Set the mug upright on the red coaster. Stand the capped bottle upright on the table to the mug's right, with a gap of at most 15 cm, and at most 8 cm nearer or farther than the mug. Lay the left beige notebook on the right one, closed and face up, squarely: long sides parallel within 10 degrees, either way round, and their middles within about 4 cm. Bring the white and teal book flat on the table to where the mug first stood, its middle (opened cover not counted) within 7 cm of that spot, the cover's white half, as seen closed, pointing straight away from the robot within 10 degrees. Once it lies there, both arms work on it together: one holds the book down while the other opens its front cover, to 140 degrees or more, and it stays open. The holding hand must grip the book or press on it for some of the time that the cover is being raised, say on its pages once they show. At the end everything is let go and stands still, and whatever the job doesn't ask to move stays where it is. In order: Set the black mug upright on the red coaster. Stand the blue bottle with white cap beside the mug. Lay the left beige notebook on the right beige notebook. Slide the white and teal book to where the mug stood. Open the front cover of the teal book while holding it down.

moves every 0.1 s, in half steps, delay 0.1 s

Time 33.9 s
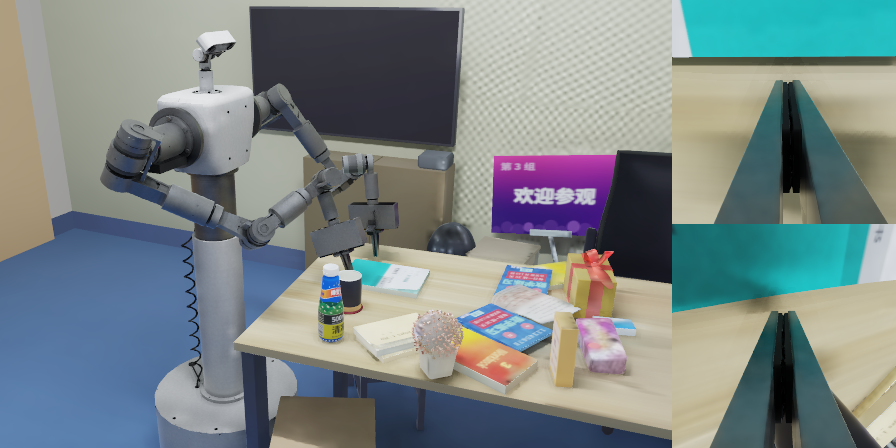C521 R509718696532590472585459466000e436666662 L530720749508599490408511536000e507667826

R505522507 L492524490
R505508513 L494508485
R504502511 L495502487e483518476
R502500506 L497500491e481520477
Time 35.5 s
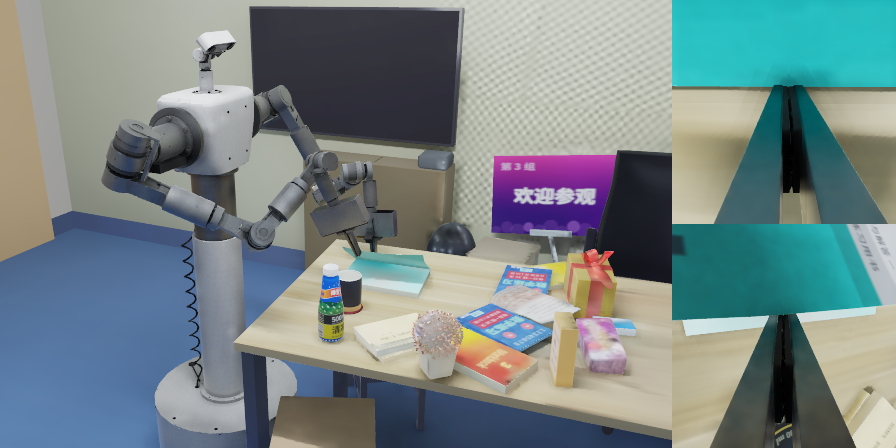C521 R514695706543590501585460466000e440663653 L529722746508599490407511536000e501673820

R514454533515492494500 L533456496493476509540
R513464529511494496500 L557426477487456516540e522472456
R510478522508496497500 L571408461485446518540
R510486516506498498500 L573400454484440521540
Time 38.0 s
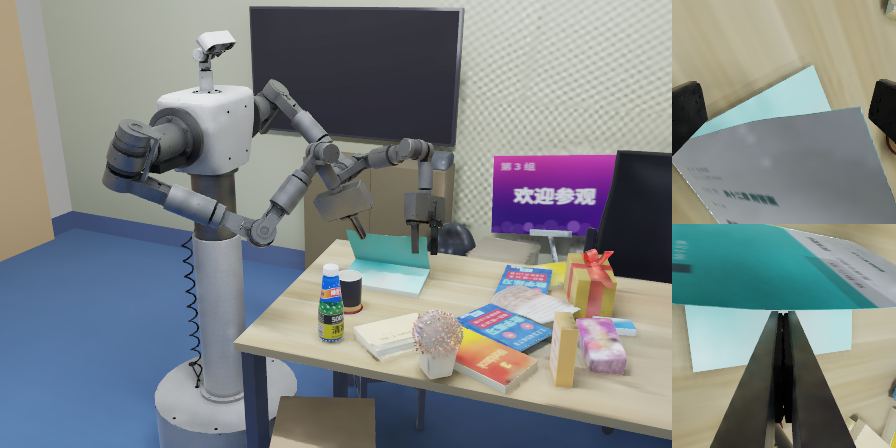C521 R517686712546588512585460466000e441662653 L565695701498591458431468435092e513645786

R490540474498500501500 L516478543
R488564474492504503500 L515482535e521490533
R492582477487506505500 L511490524e517490528
R491590482485506506500 L506496515
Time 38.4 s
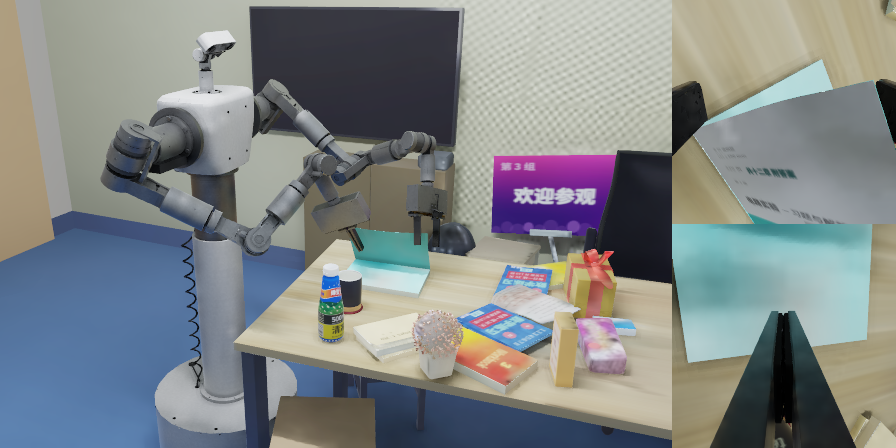C521 R515699708545589507585459467000e437668651 L568690708498590457431467435093e515645790

R492592484485508506500 L501500504
R493576488489506506500
R497558492493502505500
R499536496
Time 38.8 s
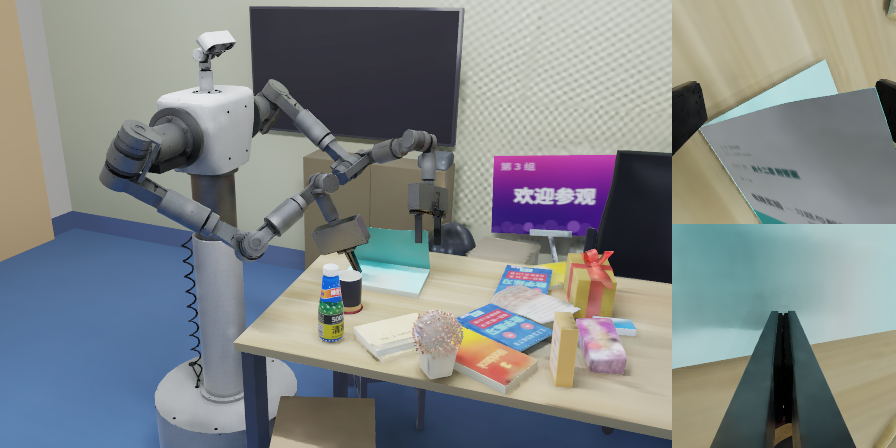C521 R514716704541591497585460467000e433671652 L568690708498590457431467435093e516644792

R497518499
R500508500
Re505498490 Le507494506
Re505498490 Le507494506
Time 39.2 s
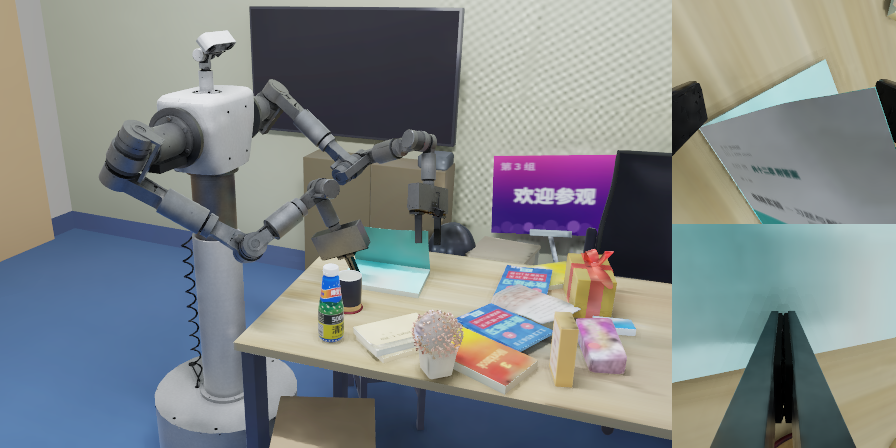C521 R514719705541591497586460467000e433672652 L568690708498590457431467435093e516644792

hold
hold
hold
hold
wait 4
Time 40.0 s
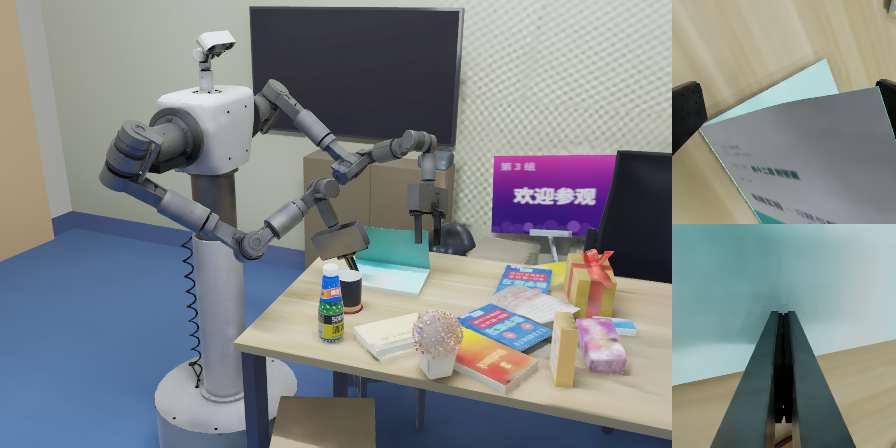C521 R514718705541591497586460467000e433672652 L568690709498590457431467435093e516644793

R500506500
R500508500
hold
hold
R500502500
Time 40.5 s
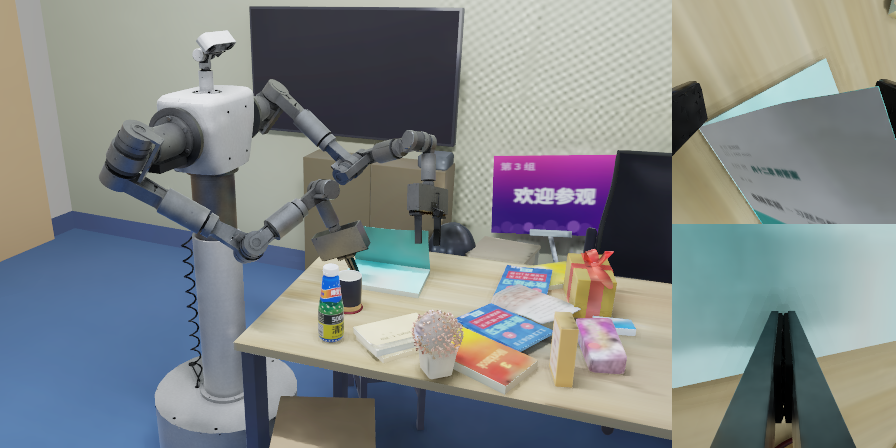C521 R514719705541591497586460467000e433672652 L568690709498590457431467435093e516644793

R500504500
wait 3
R499502498
hold
R500502500
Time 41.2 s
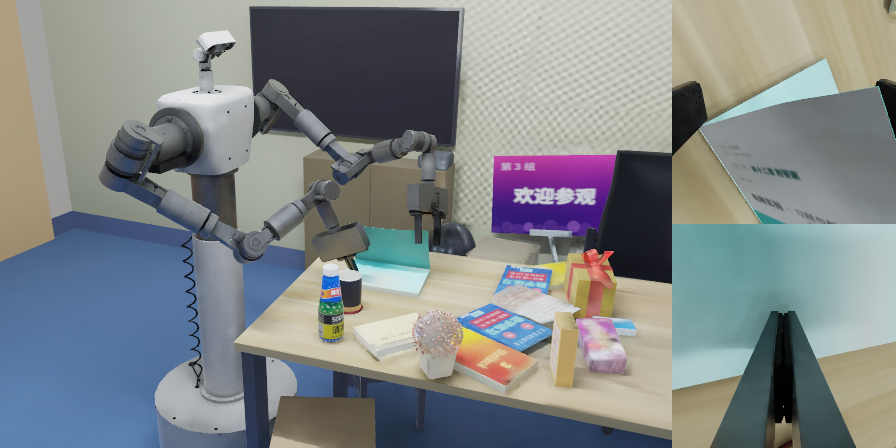C521 R514720705541591497586460467000e433672652 L568690709498590457431467435093e516644793

hold
hold
hold
R500504500
R500504500
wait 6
R500500500
hold
L501494508501494502495
L499490515501490504495
L503482531500482504483
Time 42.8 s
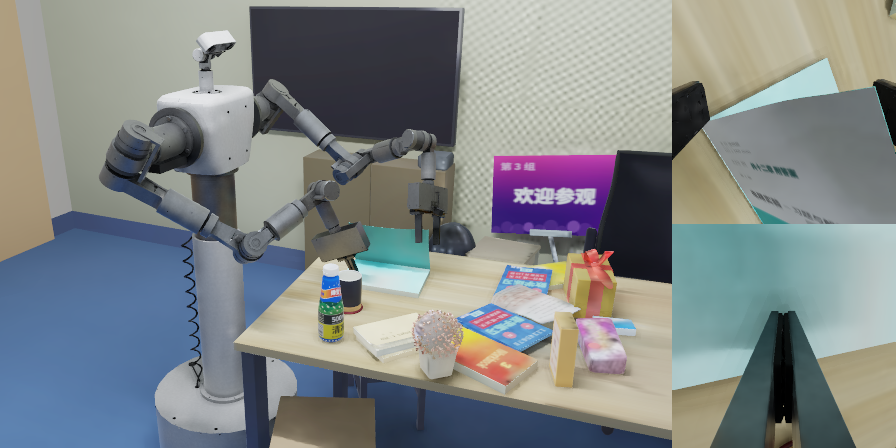C521 R514720705541591497586460467000e433672652 L568689710498591458434467432089e516645794

L504474545498474507484
R500500500 L509474565497464510471
L513472576495456510474
L519480574491466510473
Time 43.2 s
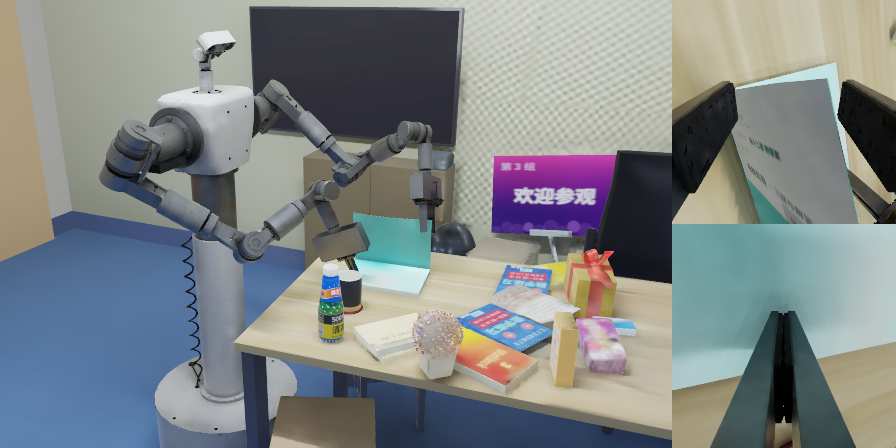C521 R514720705541591497586460467000e433672652 L570683723504590456457461418050e515650802

L522488566484476508479
L525500568482486504493
L527512569485494499500
L529524566485494499500
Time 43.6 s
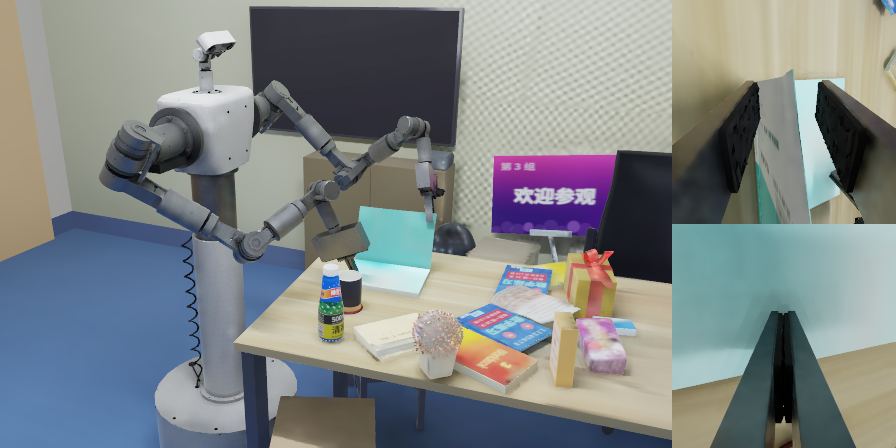C521 R514720705541591497586460467000e433672652 L576682738507584446468451419030e513657813

L526534565485496499500
L527552567485496499500
L527566569485494501500
L523576562485494501500
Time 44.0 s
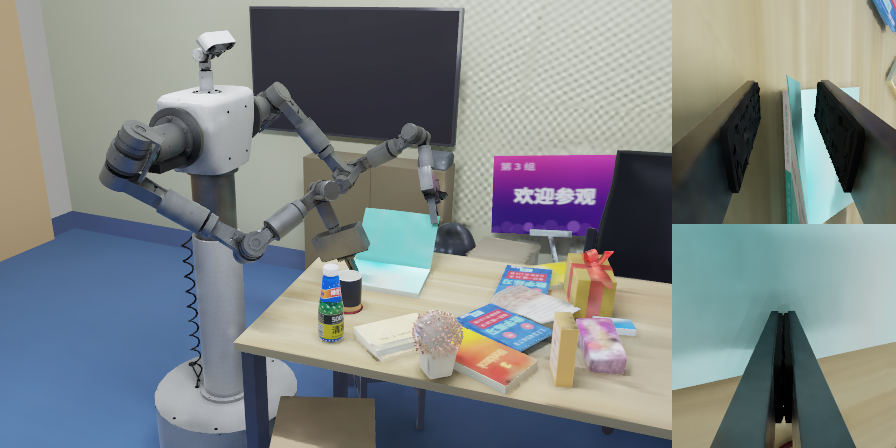C521 R514720705541591497586460467000e433672652 L582692752510577437470442424030e508664825

L521580552485496501500
L514572538488496502500
L509558524490496502500
L505540513494498502500
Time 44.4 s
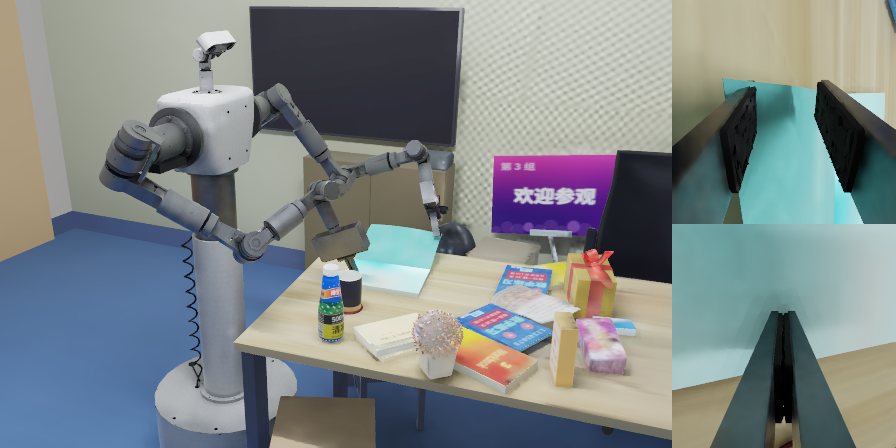C521 R514720705541591497586460467000e433672652 L585707761511571430472435430030e503669831

L503526508496500501500
L501510504
hold
hold
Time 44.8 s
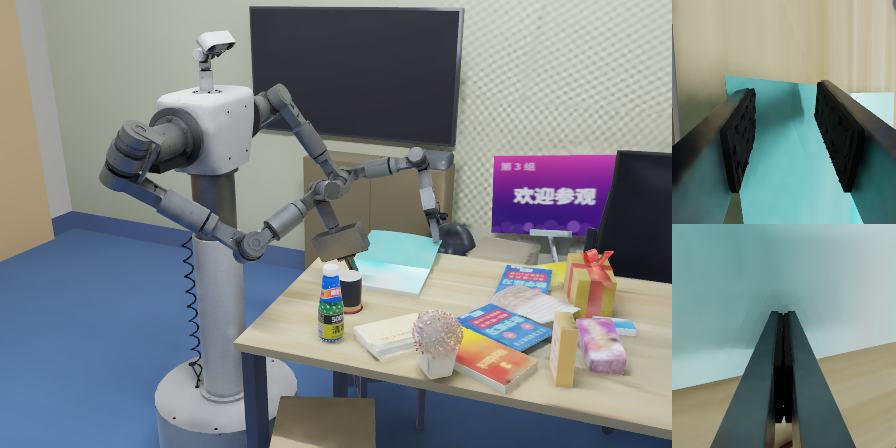C521 R514720705541591497586460467000e433672651 L585711762510570429472434431030e502670832

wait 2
R500490500 L502500506
R500478500 L504500511
R500454500 L510500526
R500430500 L516498537
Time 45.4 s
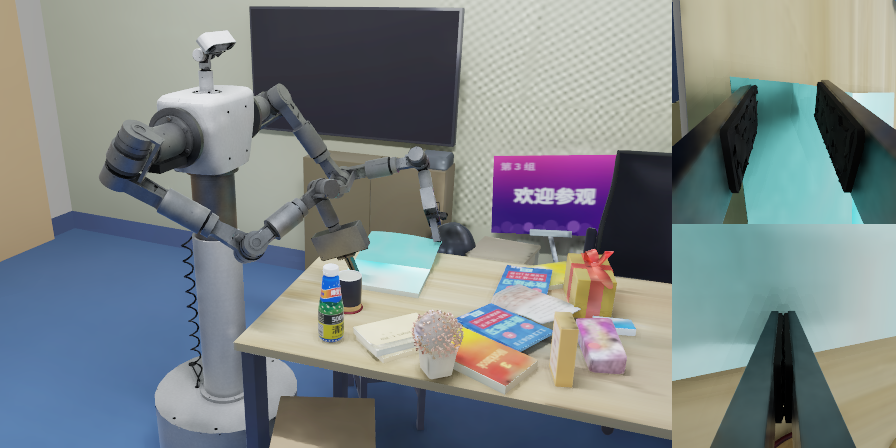C521 R514715704541591496586460467000e435670652 L586712765510570429472433431030e503669834

R506416500 L519482546500498500540
R512410498 L521470550500498500540
R530406489501500497540 L522456554500500500540
R547406483501500497540 L523444556500500500524
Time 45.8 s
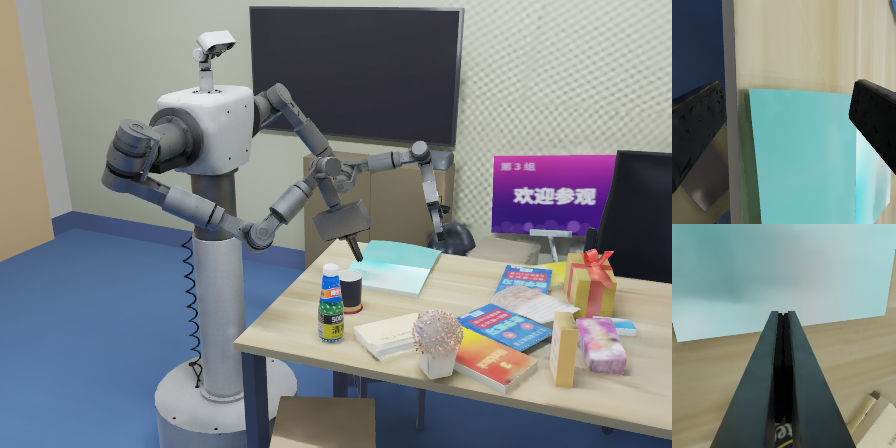C521 R517696703542591497585460467017e442662652 L590706776511570429473433430085e506665839

R539430485500500500540 L517456541500500500508
R526454490500500500540 L511472524
R513478495500500500540 L504486511
R504494499500500500519e499500509
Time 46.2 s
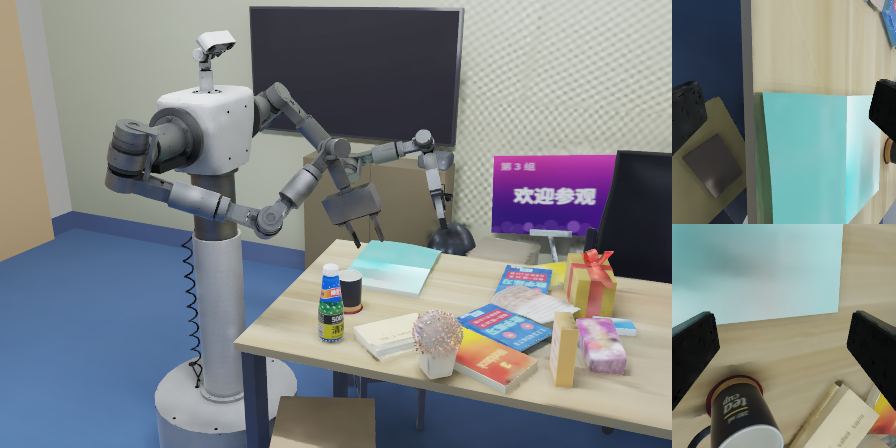C521 R524685700542591497585459466090e447654652 L593699782511570429473433430093e509660843

Re495506508
hold
hold
hold
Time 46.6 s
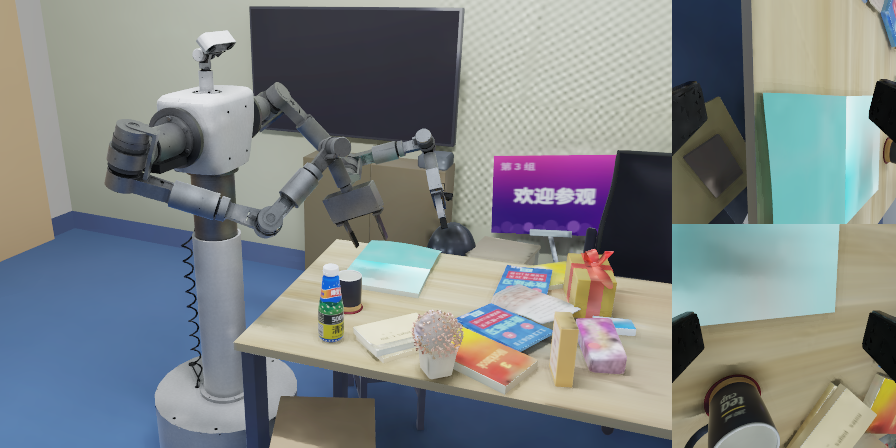C521 R523685700542591497585460466094e447654653 L593699782511570429473433430093e509660843

hold
hold
hold
hold
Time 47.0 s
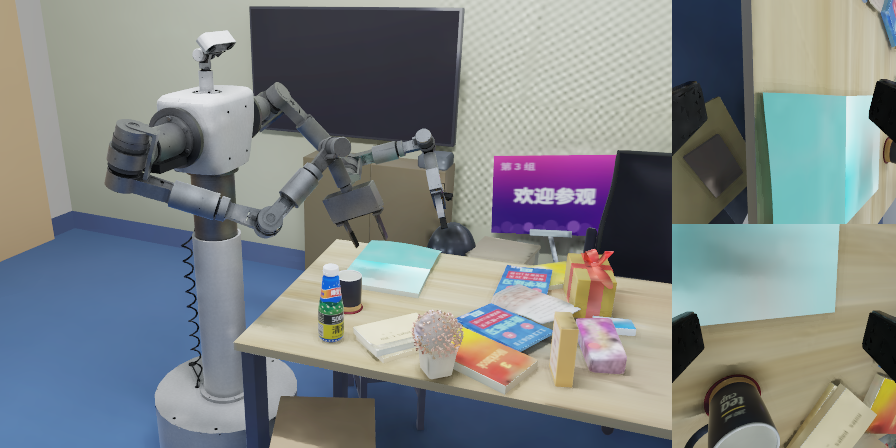C521 R523685700542591497585460466094e447654653 L593699782511570429473433430093e509660843

hold
hold
hold
hold
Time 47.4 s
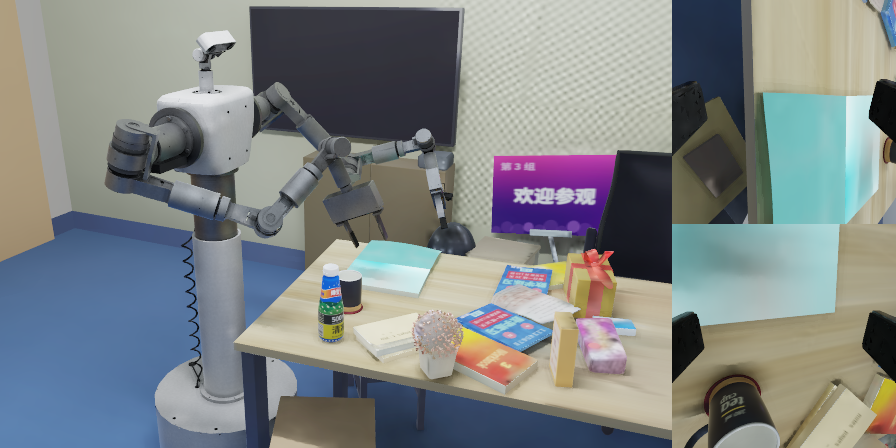C521 R523685700542591497585460467094e447654653 L593699782511570429473433430093e509660843

hold
hold
hold
hold
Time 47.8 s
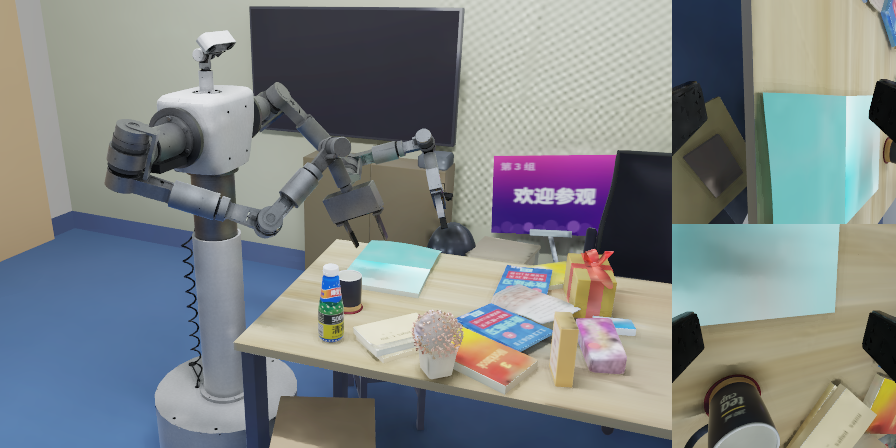C521 R523685700542591497585460467094e447654653 L593699782511570429473433430093e509660843

done
